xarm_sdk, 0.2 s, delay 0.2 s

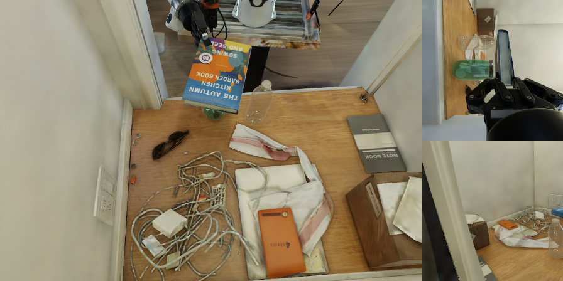R 380 -156 200, 88 47 -4, 4 1 100, 32. Camera 1009 -83 815, -45 -5 -89, -10 100 0
arm.set_servo_cartesian([379.5, -156.3, 200.3, 92.4, -0.7, 118.2])
arm.set_gripper_position(304)

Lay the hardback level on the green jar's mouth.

arm.set_servo_cartesian([381.0, -167.2, 206.3, 90.4, 0.0, 117.4])
arm.set_gripper_position(0)
